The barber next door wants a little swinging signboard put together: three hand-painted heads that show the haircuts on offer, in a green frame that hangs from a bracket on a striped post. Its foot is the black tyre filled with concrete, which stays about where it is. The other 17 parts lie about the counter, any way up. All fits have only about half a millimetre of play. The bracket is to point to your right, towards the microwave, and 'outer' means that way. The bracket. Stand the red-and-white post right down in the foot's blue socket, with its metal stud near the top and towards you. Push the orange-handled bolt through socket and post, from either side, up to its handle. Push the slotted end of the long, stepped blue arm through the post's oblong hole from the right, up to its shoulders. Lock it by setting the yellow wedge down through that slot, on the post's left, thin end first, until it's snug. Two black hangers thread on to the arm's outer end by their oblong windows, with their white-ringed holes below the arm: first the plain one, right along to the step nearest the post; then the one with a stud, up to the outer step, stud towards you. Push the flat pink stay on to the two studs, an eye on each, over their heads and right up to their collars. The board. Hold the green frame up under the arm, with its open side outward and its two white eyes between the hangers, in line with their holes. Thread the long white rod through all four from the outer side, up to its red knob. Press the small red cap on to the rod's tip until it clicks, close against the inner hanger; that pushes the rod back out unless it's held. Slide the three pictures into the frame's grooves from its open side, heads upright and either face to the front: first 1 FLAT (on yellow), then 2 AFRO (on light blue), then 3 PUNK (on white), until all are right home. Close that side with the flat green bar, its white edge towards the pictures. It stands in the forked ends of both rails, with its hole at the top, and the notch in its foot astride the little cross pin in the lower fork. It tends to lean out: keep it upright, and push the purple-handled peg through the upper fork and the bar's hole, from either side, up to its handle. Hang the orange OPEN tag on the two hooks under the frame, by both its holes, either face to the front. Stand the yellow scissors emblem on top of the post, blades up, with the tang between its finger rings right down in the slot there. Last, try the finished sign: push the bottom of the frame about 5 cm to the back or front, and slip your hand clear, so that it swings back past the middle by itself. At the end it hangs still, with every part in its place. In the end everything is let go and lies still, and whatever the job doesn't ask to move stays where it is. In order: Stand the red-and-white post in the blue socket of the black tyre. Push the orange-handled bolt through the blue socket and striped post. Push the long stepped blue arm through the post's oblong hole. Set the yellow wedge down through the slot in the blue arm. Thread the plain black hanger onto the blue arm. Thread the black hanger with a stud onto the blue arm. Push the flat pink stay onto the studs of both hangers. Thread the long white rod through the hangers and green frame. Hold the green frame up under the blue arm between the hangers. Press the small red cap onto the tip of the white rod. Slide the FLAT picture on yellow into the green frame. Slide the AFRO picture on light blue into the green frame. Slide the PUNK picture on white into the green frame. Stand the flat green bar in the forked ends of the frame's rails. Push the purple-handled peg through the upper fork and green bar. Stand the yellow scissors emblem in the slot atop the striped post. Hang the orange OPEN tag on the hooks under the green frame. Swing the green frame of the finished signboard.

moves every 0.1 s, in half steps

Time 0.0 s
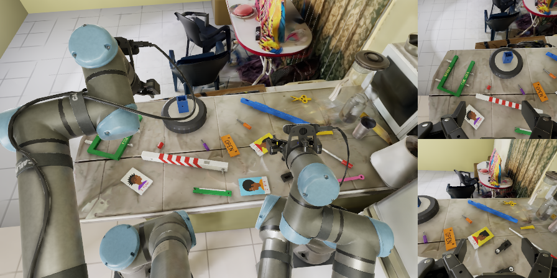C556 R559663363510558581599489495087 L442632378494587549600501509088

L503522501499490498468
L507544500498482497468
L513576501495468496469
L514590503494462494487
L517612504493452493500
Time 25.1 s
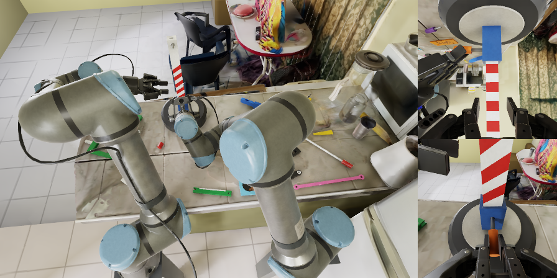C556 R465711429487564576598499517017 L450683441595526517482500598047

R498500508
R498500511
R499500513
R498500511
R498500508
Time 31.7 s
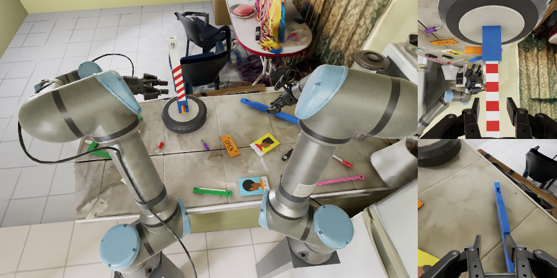C556 R567720442456585529553498585044 L450683441595526517482500598047

R586518515492480495500
R570514512495484496500
R538510507496492498500
R518506502
R503504501
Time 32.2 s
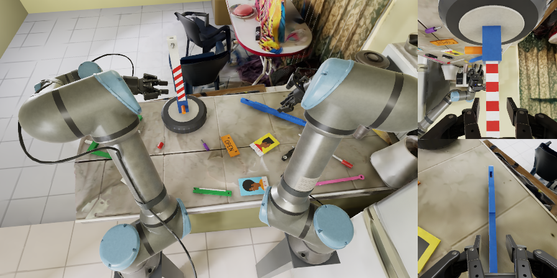C556 R578721444456587523546500589044 L450683441595526517482500598047

hold
hold
hold
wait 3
R492518505
R480536510
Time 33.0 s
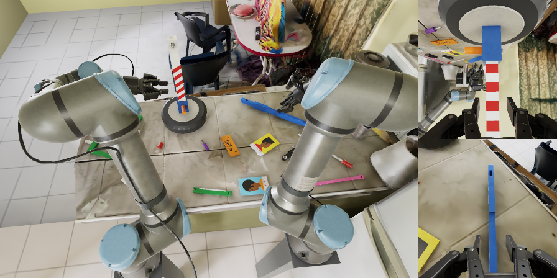C556 R577723444456587523546500589044 L450683441595526517482500598047

R472552516
R471552514
R474548512
R477542508
R486526504500500500460
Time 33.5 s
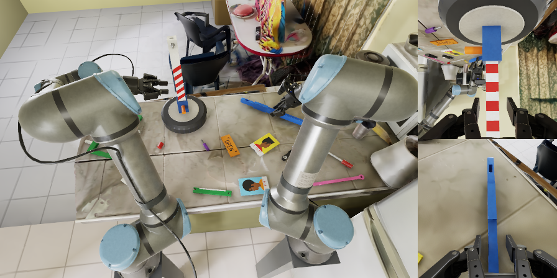C556 R572733447456587523546500589044 L450683441595526517482500598047

R493512500500500500460
R499502498500500500460
R499502498500500500472
R499500498500500500485
R499500498500500500485
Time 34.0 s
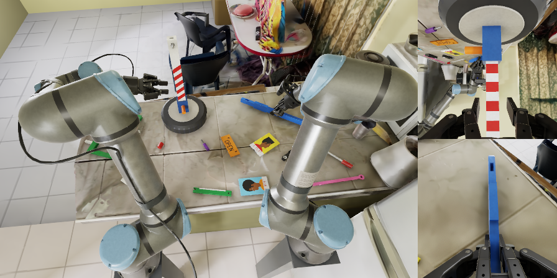C556 R572735447456587523546500589015 L450683441595526517482500598047

R499500498500500500485
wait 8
R499480498
R499458498
R494432502
R491420504502498499490
R470412505502490499490
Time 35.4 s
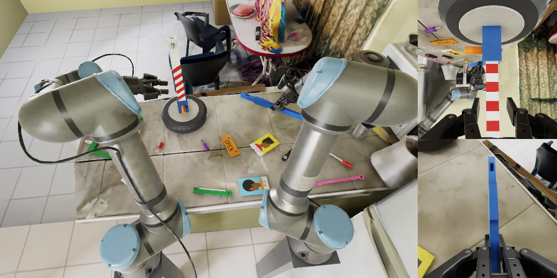C556 R570723447456587522545500589015 L450683441595526517482500598047

R454408506502482499490
R432398509499476498490
R423392510499474498490
R417388511501472497490
R417388511502470499490
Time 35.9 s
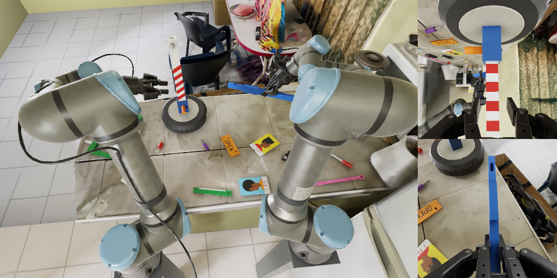C556 R554700449453587513527500596015 L450683441595526517482500598047

R417388511502470499490
R416388510500472500490
R416388510502472499490
R417388508501472497490
R418390510501470497490
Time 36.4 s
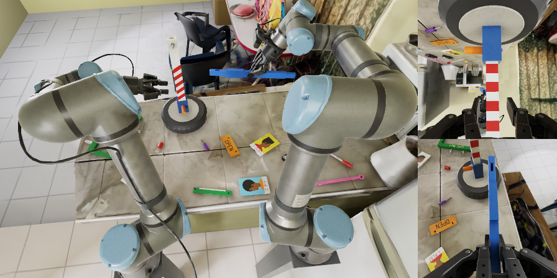C556 R535675451452588502505500600015 L450683441595526517482500598047

R417392508499472498490
R423400510500474500490
R429410508500476500490
R442432507500480500490
R449446502500484500490
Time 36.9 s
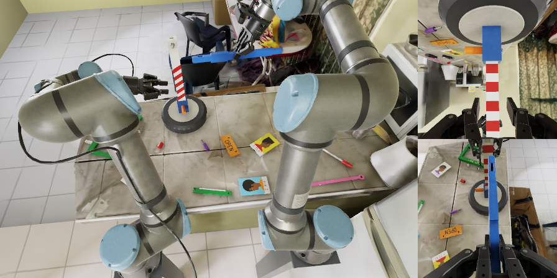C556 R520656453453588493487500599015 L450683441595526517482500598047

R456472498500492500490
R456486495
R473498496
R487498499
hold
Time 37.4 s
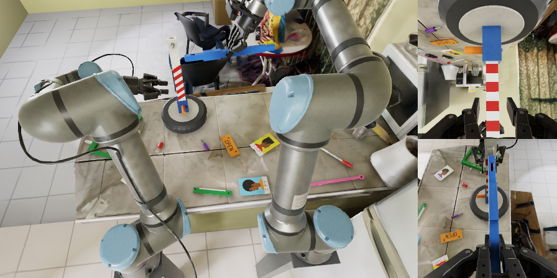C556 R513652452454588492483501599015 L450683441595526517482500598047

hold
R493498500
R484498498503500501490
R480496499
R479498497504498502490
R486494497
R493496497
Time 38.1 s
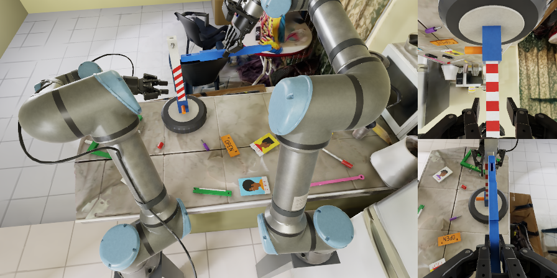C556 R509652452453588493483499598015 L450683441595526517482500598047

R499496498
R499496498
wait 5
R498500501
R496500501
R494500499
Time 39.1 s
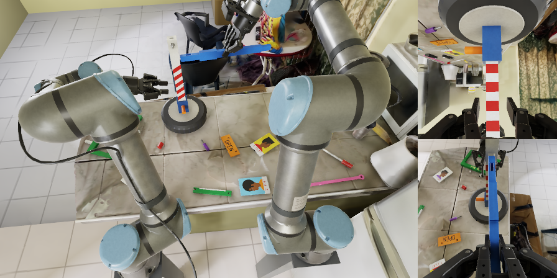C556 R509652452453588493482498598015 L450683441595526517482500598047

R496502501
hold
R496502501
R496502501
R494502499
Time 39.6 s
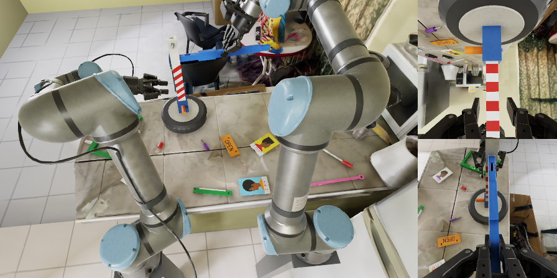C556 R508652452453588493482498598015 L450683441595526517482500598047

R496502501
R496502501
R496502501
R494502502
R494502502
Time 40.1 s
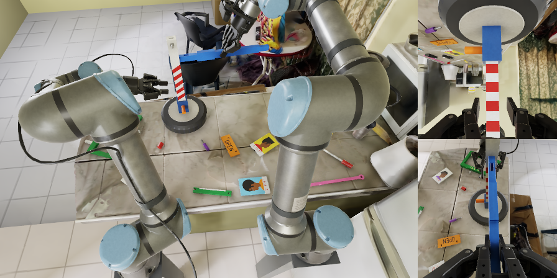C556 R507652452453588493482498598015 L450683441595526517482500598047

R496502501
hold
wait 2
R490502499
R480502499
R472502497
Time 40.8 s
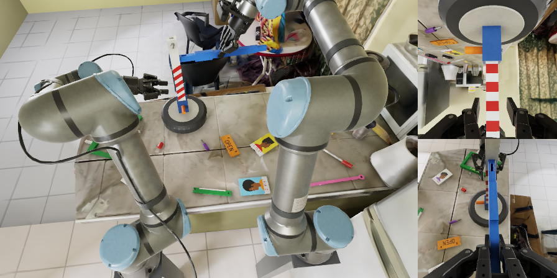C556 R504652451453588493483498598015 L450683441595526517482500598047

R472500497
R473500496
R476500496
R483502499
R484502498
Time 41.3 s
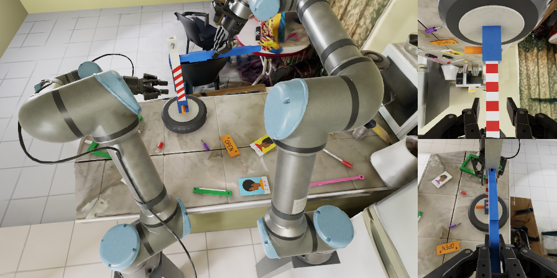C556 R499652450453588493483498598015 L450683441595526517482500598047

R484500498
R482500498
R488500500
R491502501
R490500499
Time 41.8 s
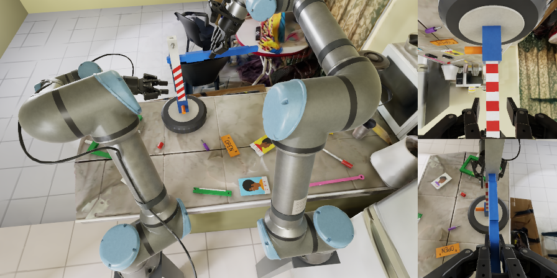C556 R496652450453588493483498598015 L450683441595526517482500598047

R487500499
R487502499
R491502501
R493502500
R493500500
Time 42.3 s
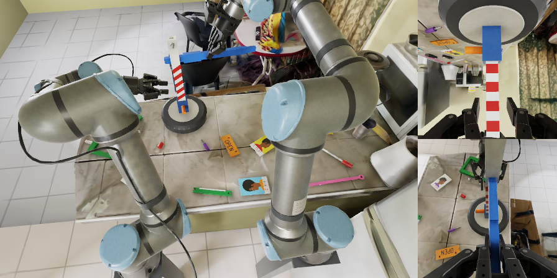C556 R494652449453588493483498598015 L450683441595526517482500598047

R492500498
R493500500
R494502499
R496502501
R494502499
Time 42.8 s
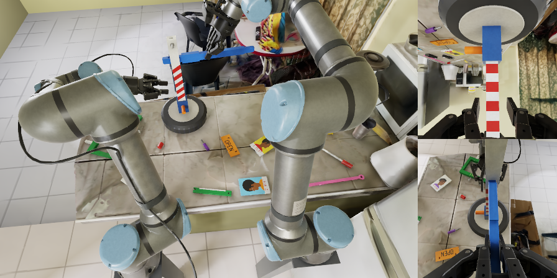C556 R492652449453588493483498598015 L450683441595526517482500598047

R494502499
R496500501
R496502501
R496502501
R494502499
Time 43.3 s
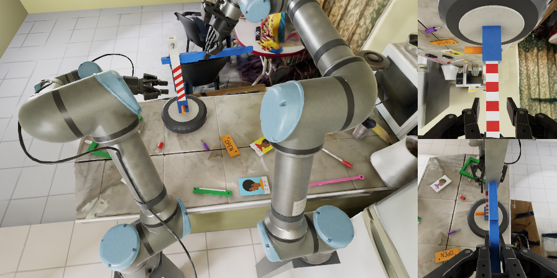C556 R491652449453588493483498598015 L450683441595526517482500598047

R496502501
R494502502
R494502502
R496500501
hold
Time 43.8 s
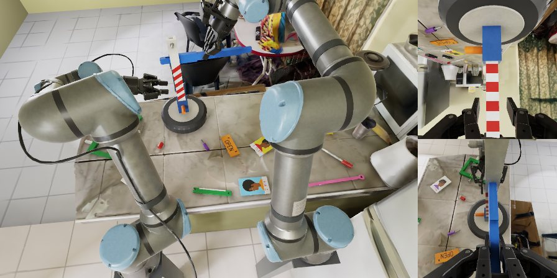C556 R490652449453588493483498598015 L450683441595526517482500598047

hold
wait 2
R500502500500500500520
R500502500500500500520
R500502500500500500520
R500500500500500500512
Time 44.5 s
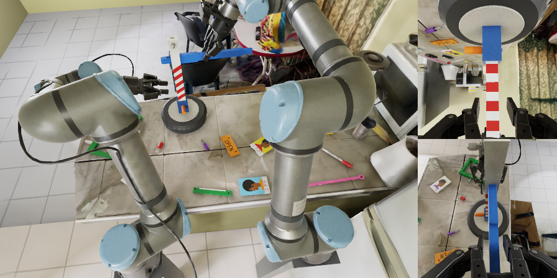C556 R490652449453588493483498598034 L450683441595526517482500598047

hold
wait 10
R510482501
R521462503
R538438504
R547428503
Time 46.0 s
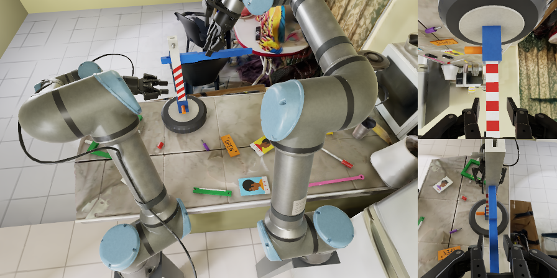C556 R493647449453588493482499598035 L450683441595526517482500598047

R558436491502502496509
R565450482504502495509
R587470469506502491509
R606482462506502491500
R625500462508504490500
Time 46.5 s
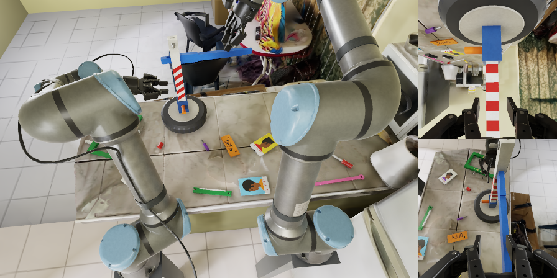C556 R512637443457590496484496599044 L450683441595526517482500598047

R633512466510504489500
R637530476508504487500
R634540479507504486500
R630556487506504487500
R627564489504502488500
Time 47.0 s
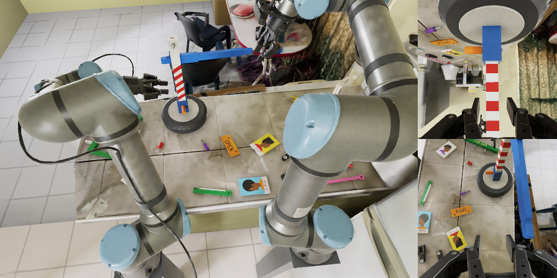C556 R542646438466594502486493599044 L450683441595526517482500598047

R623574494504502488500
R619576496504502488500
R615584497504504488500
R610586497502502489500
R608592497501502487500
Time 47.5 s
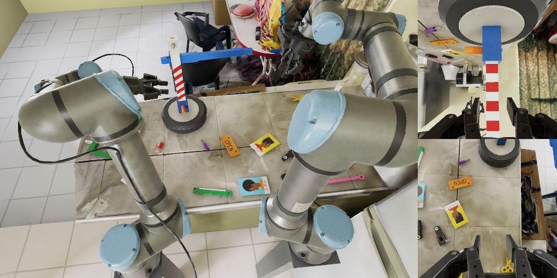C556 R568665438475597505487492599044 L450683441595526517482500598047

R605592496501502487500
R603600493500502488500
R601602490500502488500
R598604486500502488500
R598604482498504487500
